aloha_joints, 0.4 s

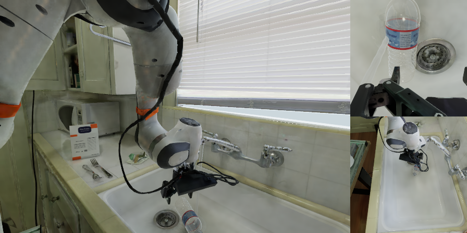R joints -17 31 25 -136 3 172 -75, 510 122 125, 9 24 -97, -97 26 -3, 84. Camera 130 -351 567, 59 79 -18, 80 -60 1
[-0.291, 0.541, 0.428, -2.375, 0.060, 2.995, -1.317, 1.00]

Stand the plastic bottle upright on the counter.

[-0.351, 0.650, 0.433, -2.252, 0.052, 2.938, -1.384, 0.99]
